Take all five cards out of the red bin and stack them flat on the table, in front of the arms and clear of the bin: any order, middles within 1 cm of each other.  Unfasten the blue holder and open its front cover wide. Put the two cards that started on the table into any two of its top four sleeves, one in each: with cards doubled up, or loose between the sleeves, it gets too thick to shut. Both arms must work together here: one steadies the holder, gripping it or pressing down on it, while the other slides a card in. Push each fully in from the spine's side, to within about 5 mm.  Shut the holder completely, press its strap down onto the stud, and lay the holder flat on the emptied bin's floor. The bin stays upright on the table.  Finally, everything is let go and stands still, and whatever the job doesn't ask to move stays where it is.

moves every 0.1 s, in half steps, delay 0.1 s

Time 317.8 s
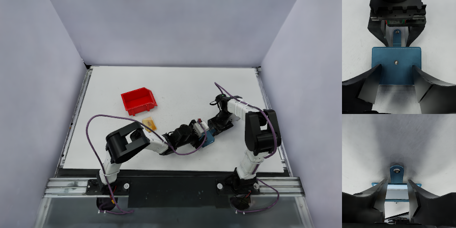C559 R559737362496600496550499413040 L545727355582535545547502412059

R512498508504504493500 L484542494
R512498508504504493500 L485536495496500505500
R512498508504504493500 L485532495496500505500
R510498506504504493500 L485534495495500506500
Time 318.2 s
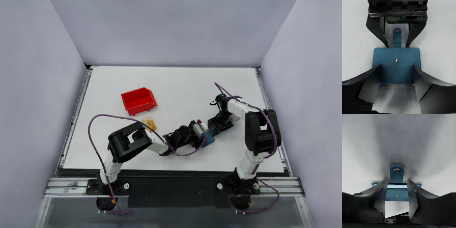C559 R559737362496600496550499413040 L545728355583534545547501412059

R510498506504504493500 L484536494496500507500
R510498506504504493500 L487534494496500507500
R510498506504504493500 L487530494496500507500
R512498508504504493500 L488530495495500509500
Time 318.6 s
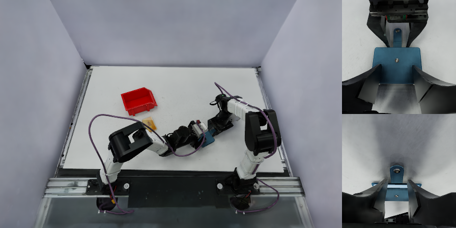C559 R559737362496600496550499413040 L545729355583532545547501412059

R512498508504504493500 L488530495495500509500
R512498508504504493500 L488530495494500510500
R510498506504504493500 L488528495494500510500
R510498506504504493500 L490528494494500510500
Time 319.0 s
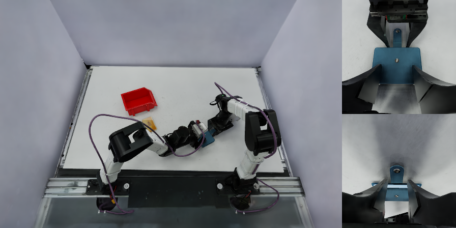C559 R559737362496600496550499413040 L545729355583532545547501412059

R510498506504504493500 L490528494494500510500
R521494513504504493500 L490528494495498509500
R530492517504504493500 L490528494495498509500
R539488522504502493500 L490526494495500509500
R543484526504502493500 L490526494495500509500
R545482530502500491500 L490528494495500509500
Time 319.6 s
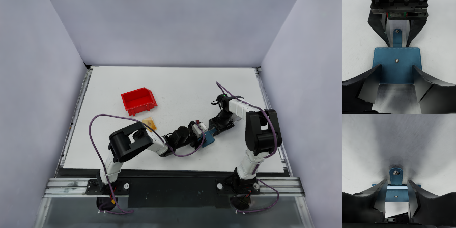C559 R561737363496600496548499413040 L545729355583532545547501412060

R545478533505498491500 L490528494495500509500
R536478525505496491500 L490526494495500509500
R525478516503496490500 L490526494495500509500
R517480511502496491500 L490528494495500509500
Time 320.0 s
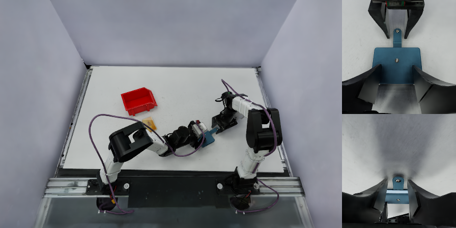C559 R565737366496600497548500412040 L545729355583532545547501412060

R514480512502498491500 L490526494495500509500
R515486510502498491500 L490528494495500509500
R513492509502498491500 L490526494495500509500
R511500509502498494500 L490526494495500509500
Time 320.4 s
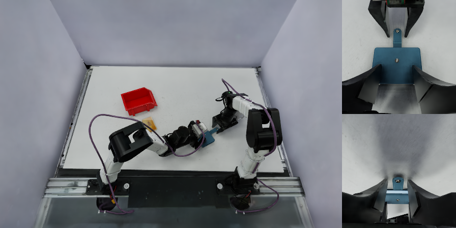C559 R566736367497600497549499413040 L545729355583532545547501412060

R509506505 L490528494495500509500
R508504506 L490528494495500509500
R508500506 L490526494495500509500
R507500504 L490528494495500509500
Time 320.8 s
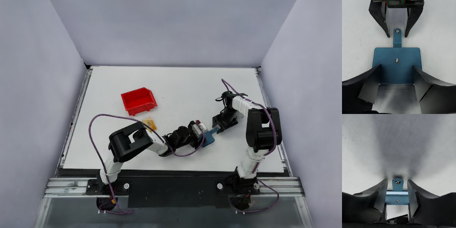C559 R566737367497600497549499413040 L545729355583532545547501412060

R507500504 L490526494495500509500
R507500504501500496486 L490526494495500509500
R507500504501500496486 L490528494495500509500
R507500504501500496485 L490528494495500509500
R507500504501500496494 L490526494495500509500
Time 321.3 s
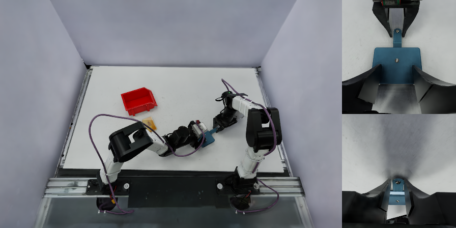C559 R566737367497600497549499413026 L545729355583532545547501412060

R507500504501500496491 L490526494495500509500
R507500504501500496495 L490528494495500509500
R506500502501500496494 L490528494495500509500
R506500502501500496494 L490528494495500509500
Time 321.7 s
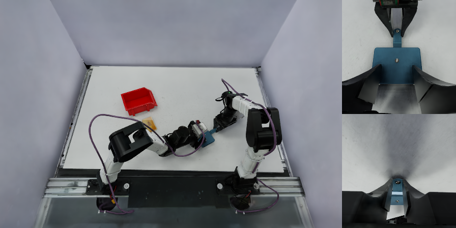C559 R566737367498600497549499413020 L545729355583532545547501412060

R507500504501500496494 L490526494495500509500
R506500502501500496504 L490528494495500509500
R506500502 L490528494495500509500
R506500502 L490528494495500509500
R506500502 L490528494495500509500
R506500502 L490526494495500509500
R506500502 L490526494495500509500
R507500504 L490526494495500509500
R506500502501502496509 L490528494495500509500
R506500502 L490528494495500509500
R502496501 L490528494495500509500
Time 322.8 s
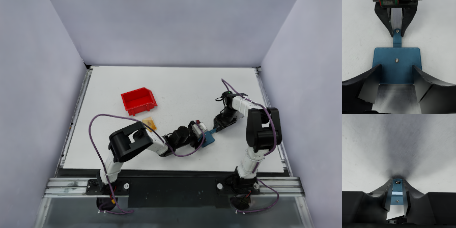C559 R566737367498600497549499413020 L545729355583532545547501412060

R498492499 L490528494495500509500
R494488495 L490526494495500509500
R491484495 L490526494495500509500
R493484496 L490526494495500509500
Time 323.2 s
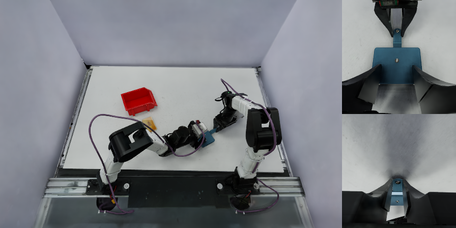C559 R566737367499600497549498413020 L545729355583532545547501412060

R493484499 L490528494495500509500
R494484498 L490528494495500509500
R493484499 L490526494495500509500
R493484499 L490526494495500509500
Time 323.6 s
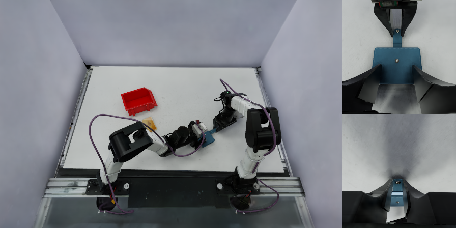C559 R566737367501600497549497413020 L545729355583532545547501412060

R493484499 L490528494495500509500
R493484499 L490526494495500509500
R493484499 L490528494495500509500
R493486499 L490528494495500509500
R493488499 L490528494495500509500
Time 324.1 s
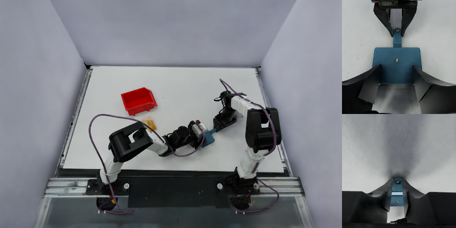C559 R566736367502600497548497412020 L545729355584532545547501412060

R493490499502498507500 L490528494494498510500
R491494498500498506500 L490528494494498510500
R491498498499498507500 L490526494494498510500
R491500498499498507500 L488526495494498510500
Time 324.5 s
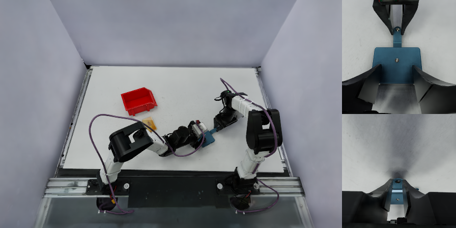C559 R566735367502600499548498412020 L545729355584532545547501412060

R491502498499498507500 L490526494495498509500
R491502498 L490526494495498509500
R491502498 L490526494494498510500
R493502499 L490528494494498510500
R493502499 L490526494494498510500
R496502499 L490526494495498509500
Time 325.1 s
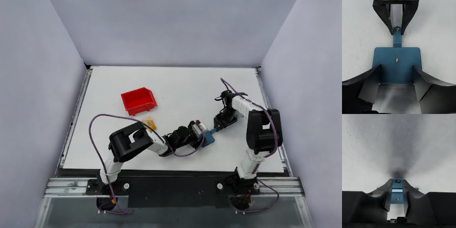C559 R566734367501600499548498412020 L545729355584532545547501412060

R496502499 L490526494495498509500
R496502499 L490526494494498510500
R488498495 L490528494494498510500
R484494491 L488526495494498510500
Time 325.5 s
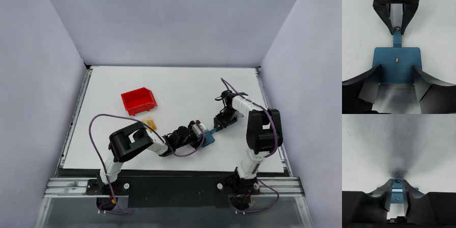C559 R566734367501600499549498413020 L545729355584532545547501412060

R478488489 L490526494495498509500
R472484487 L490526494494498510500
R469480484 L490526494494498510500
R469482481 L490526494494500510500
R470484480 L490526494495500509500
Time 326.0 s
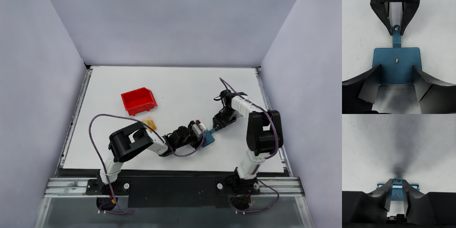C559 R564732366501600500550500414020 L545729356583532545547501412060

R468484478494504500500 L490526494495500509500
R467486477494506500500 L490526494495500509500
R465488476494506500500 L488528492494500510500
R467490477494506500500 L490528494494500510500
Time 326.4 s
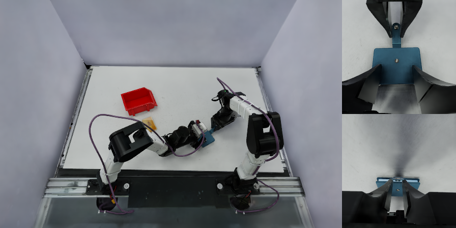C559 R561730365500600501551501414020 L545729356583532545547501412059

R471494478496506499500 L490526494494500510500
R484498481495508493514 L490526494494500510500
R490500481498508490500 L490526494494500510500
R491504479496508489496 L490526494495500509500
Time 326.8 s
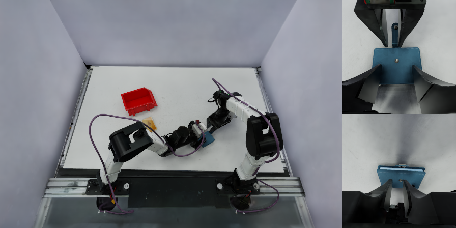C559 R554728363495600500552502414027 L545729356583532545547501412059

R491506479496508489487 L490526494495500509500
R494510479496508489490 L490526494495500509500
R495512478496508489500 L490526494494500510500
R500512482496508489500 L490526494494500510500
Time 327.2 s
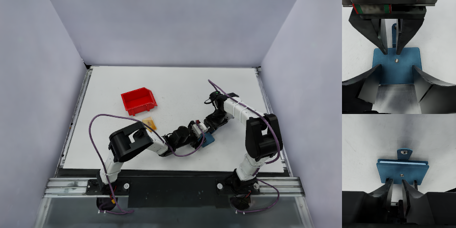C559 R550728361495600499552502414019 L545729356583532545547501412059

R506510490498508487500 L490526494494500510500
R512508495499508489500 L490526494495500509500
R515508495499508489500 L490526494495500509500
R515508495499506489500 L490526494495500509500
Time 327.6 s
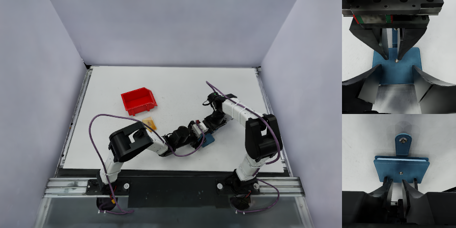C559 R549728359495600499551502414019 L545729356583532545547501412059

R515508495499506489500 L490526494494500510500
R515508495499506489500 L490528494494500510500
R514506496498504490500 L490526494494500510500
R510504498498502493500 L490526494494500510500
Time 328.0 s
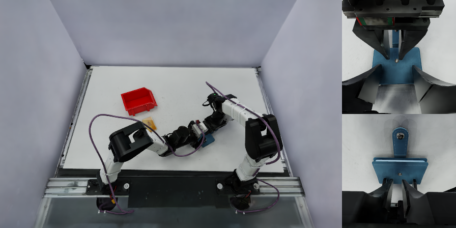C559 R550729359497600499549500413019 L545729356583532545547501412059

R507502498 L490526494494500510500
L490526494495500509500
L490526494495500509500
L490526494495500509500
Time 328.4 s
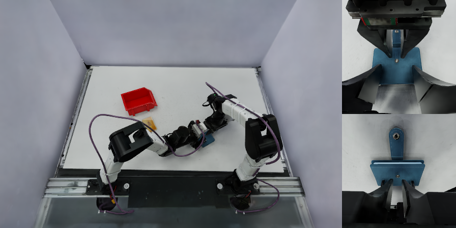C559 R551729359500600498548498412019 L545729356583532545547501412059

L490528494494500510500
L490528494494500510500
R520500514500498500517 L490528494494500510500
R542500525500498500517 L490526494494500510500
R561500536502498501513 L490528494494500510500
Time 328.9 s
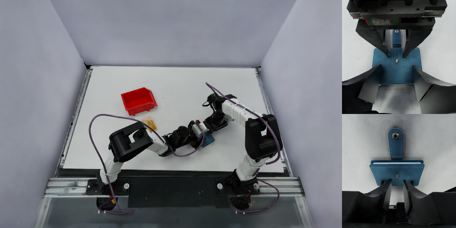C559 R551729359500600498549498413029 L545729356583532545547501412059

R572502545 L490526494494498510500
R569508548500494500500 L490526494495500509500
R565514547500490500500 L490526494495500509500
R553526540500488500500 L490526494494500510500
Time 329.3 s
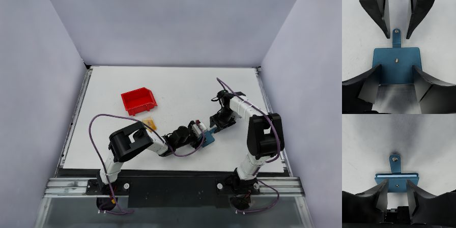C559 R561729364500600498546499411036 L545729356583532545547501412059

R542536531500490500500 L490526494494500510500
R523538525502490501500 L488528492494500510500
R513538524504492501500 L490526494495500509500
R507528519504494501500 L490526494495500509500
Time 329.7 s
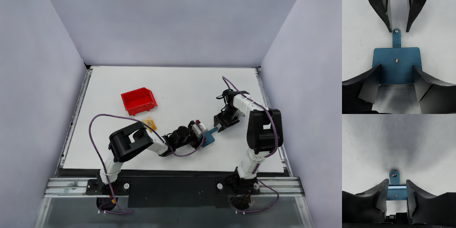C559 R567733367500600497549497413036 L545729356583532545547501412059

R508520515 L490528494494500510500
R509516508 L490526494494500510500
R509516505 L490526494494500510500
R507516504 L490526494494500510500
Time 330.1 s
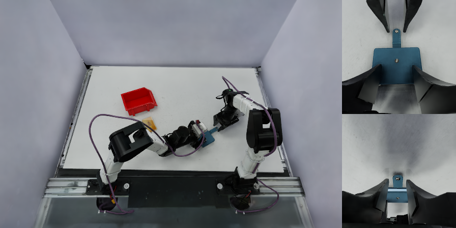C559 R567734368500600499550499413036 L545729356583532545547501412059

R507516504 L490526494495500509500
R506516502 L490526494495500509500
R504510501 L490526494495500509500
R500506500 L490526494494500510500
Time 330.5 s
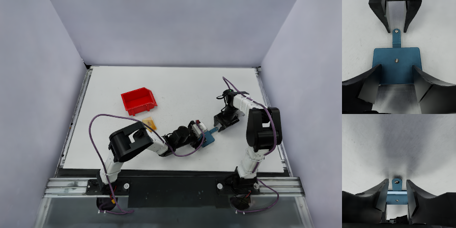C559 R568735368500600498550498414036 L545729356583532545547501412059

L490528494494500510500
L488528492494500510500
L490526494494500510500
R495500496 L490526494494500510500
R491500495 L490526494494500510500
R490504497 L490526494495500509500
